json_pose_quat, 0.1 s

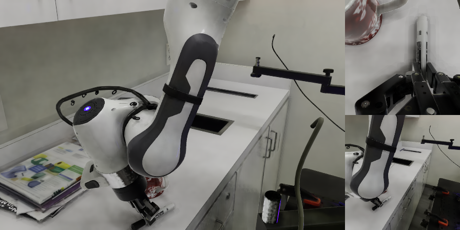R 478 143 15, -11 -35 -93, -96 29 0, 15. Camera 119 638 544, 47 -80 -38, -86 -51 0
{"arm": {"position": [0.478, 0.143, 0.015], "rotation": [0.153, 0.583, -0.790, 0.111], "gripper": 0.015}}

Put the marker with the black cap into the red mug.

{"arm": {"position": [0.478, 0.143, 0.018], "rotation": [0.151, 0.584, -0.790, 0.109], "gripper": 0.000}}
